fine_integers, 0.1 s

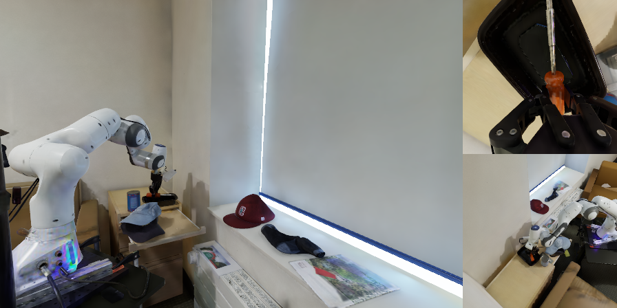R 738 313 69, 11 26 -96, -94 -29 -19, 32. Camera -386 -825 539, 88 46 -12, 46 -89 3
73837,31266,6934,-23212,16703,863,3151

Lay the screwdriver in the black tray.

74370,32201,5029,-23301,16252,1298,2
